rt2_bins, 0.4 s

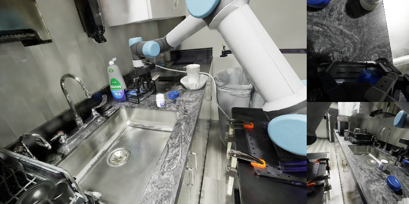R 689 -251 220, 1 0 -100, 30 95 0, 78. Camera 284 524 574, 37 -81 -46, -93 -35 -15

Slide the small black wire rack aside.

0 128 127 139 128 128 128 21
